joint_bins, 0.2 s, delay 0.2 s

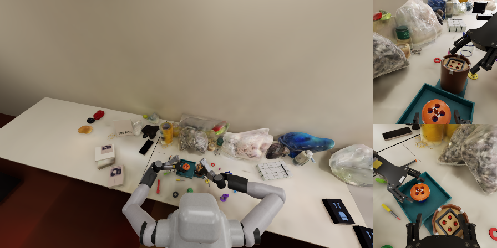R joints 75 56 -106 -118 87 14 -30, 446 -55 135, 61 46 -64, 60 -80 0, 70. L joints -32 37 46 -73 -25 7 -53, 487 66 72, 22 -83 -50, -97 -26 0, 70. Camera -42 72 1269, 65 -1 -76, 0 -100 2

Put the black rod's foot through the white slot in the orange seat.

128 128 128 128 128 128 128 255 128 129 127 127 128 128 128 255
